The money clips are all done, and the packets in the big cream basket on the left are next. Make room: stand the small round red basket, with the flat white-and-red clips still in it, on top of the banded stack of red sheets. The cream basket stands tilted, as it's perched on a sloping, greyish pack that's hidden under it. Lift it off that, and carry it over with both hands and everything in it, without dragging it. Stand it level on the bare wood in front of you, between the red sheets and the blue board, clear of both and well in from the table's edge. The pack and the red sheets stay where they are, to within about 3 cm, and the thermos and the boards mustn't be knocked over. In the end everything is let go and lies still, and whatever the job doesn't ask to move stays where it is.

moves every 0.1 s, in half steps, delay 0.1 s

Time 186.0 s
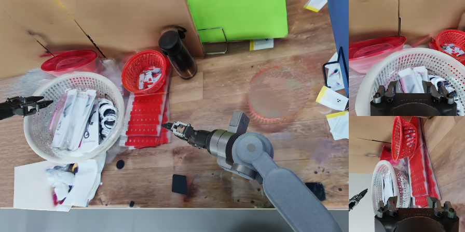C557 R415691335415530543527595486062e530673228 L316662367529575559590499457051e311609233

R431508498e490496539 L439496493498484496500
R429508496 L439496491496482496500e496474496
R429506496 L441496491495484494500e494464499
R433506497 L441498493496486498500
R443508498e480498533 L445500492496486496500
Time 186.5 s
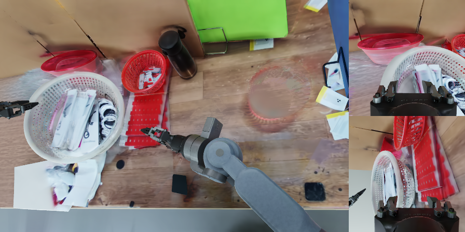C557 R398692335415530543527595486062e523674235 L302661365524576560595495469051e311605233

R449508498e490494535 L455498495498488496500
R462506500 L461498494498490498500
R470504499 L471502493498492500500
R476502499 L477498497498494500500
R480502500e503492524 L482500498
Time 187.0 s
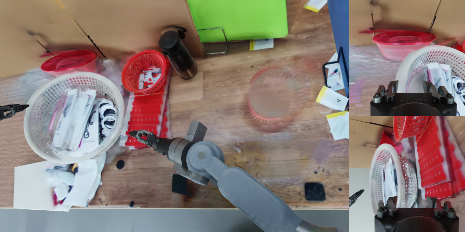C557 R388693334415530543527595486062e519673240 L294660364521576561597492477051e310601233

R482502500e509488529 L482500498498496500500
R488504501 L486500498498496498500
R490506499 L488498497
R488502499 L486500498500496500500
R486500500e504490522 L486500498
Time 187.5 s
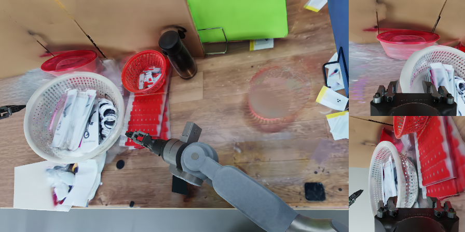C557 R385694334415531543527595486062e519672244 L291660364520577561597491479051e310599234

R486500502e509488527 L488500497498496500500
R494502501 L490500497
L496502498
L498502498
hold
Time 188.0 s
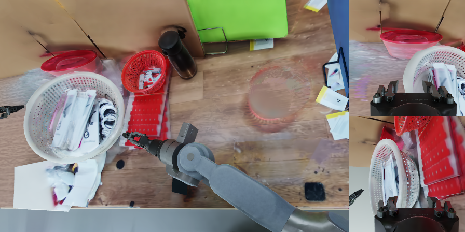C557 R383694334415530543527595486062e519671247 L290660364519577561598491481051e310598234

hold
L503520508502500500500
L506542515504502500500
L508558515
L506552513500502500500
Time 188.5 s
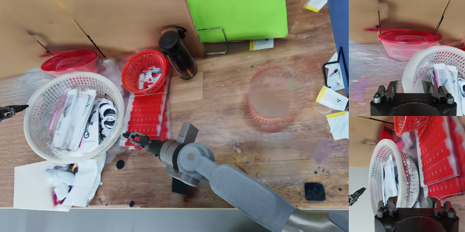C557 R383694334415530543527595486062e519671247 L291666366520576562598491480051e310597236

L505542511502504500500
L501536508
L500528504
L503522506
L503518506
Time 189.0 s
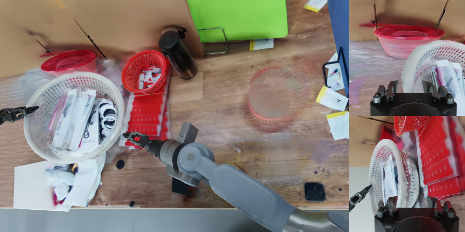C557 R383694334415530543527595486062e519671247 L293673369521575563597491478051e310595240

L500518504
L500514504
L500514502
L500514502
L500514502
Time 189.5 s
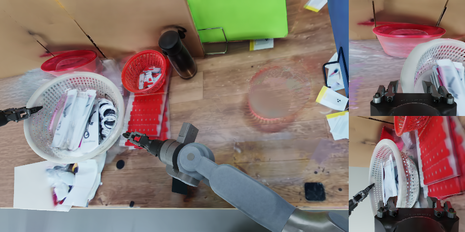C557 R383694334415530543527595486062e519671247 L293677370521575563597491478051e310594242

L500510504
L498506502500500502460
L498504500500500502460
L500502498500500500460
L500502498500500500478
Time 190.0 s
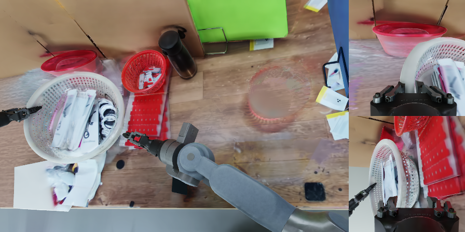C557 R383694334415530543527595486062e519671247 L294678371521575563597491478019e310593243

L498502498500500500482
L498502498500500500482
L498502498500500500482
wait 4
L504490496500500504490
L509480493503500508490
L521466492507500511490
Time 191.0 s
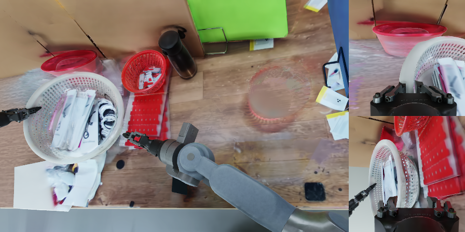C557 R383694334415530543527595486062e519671247 L293677369518576563598495479019e310595240

L536452496510502515490
L546444501512504515490
L551442502514504513490
L545450503511504511490
L539458504509504509490
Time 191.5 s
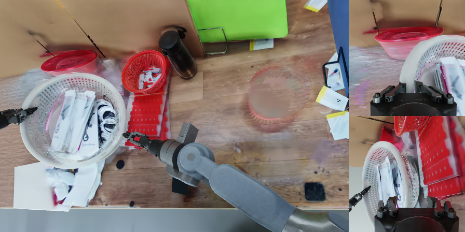C557 R383694334415530543527595486062e519671247 L298669366507573568597509480017e310600228

L527470507506504503490
L519480508e500490498
L515486508e498488502
L513488509
L513488509
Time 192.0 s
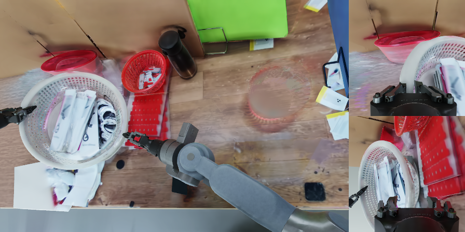C557 R383694334415530543527595486062e519671247 L300667365506572569597511479017e310600225

L513488509
L511490507
L509494505
L504496504
hold
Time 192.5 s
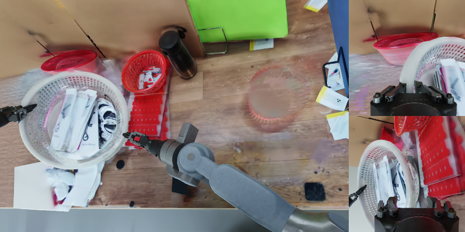C557 R383694334415530543527595486062e518671247 L301665366507572569597511478017e310600225

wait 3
R485506508504502500500
R472510517508504499500
R450516522510504497500
R443522529511506495500e452492538
R448520524506502497500e460488541
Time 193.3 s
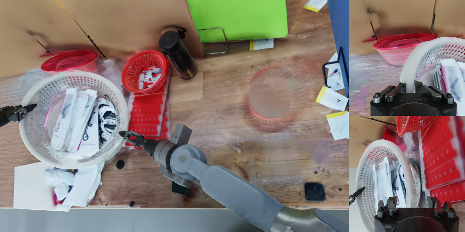C557 R375696339417528548528596491062e512671250 L301665367507572569597511478017e310600225

R462518520 Le498484502
R478512517 Le498482502
R481508506
R490504501500500500460e498492518
R494500501502500500460e504492516
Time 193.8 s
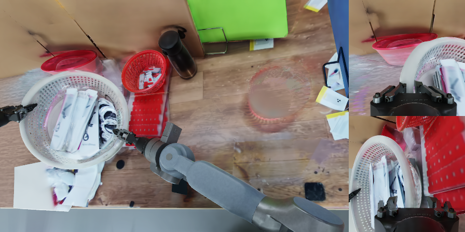C557 R369699342417529548528596491052e506669255 L301665367508572569597511478017e310598225

R500500500502500498460
R500498500500500500467
R500498500500500500468
R500498500500500500468
R496494500 L502500500
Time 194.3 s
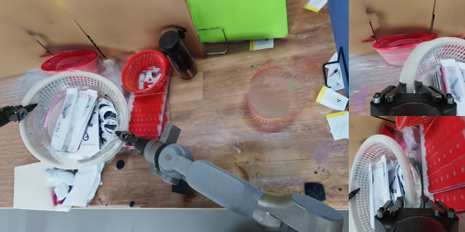C557 R369699342417529548529595492033e507668257 L301665366508572569597511478017e310598225

R492492503 L506500497
R490480503 L508492497
R490468501e507486523 L509484495
R490450499e513484527 L509468495
R492436499 L512456497e499488492
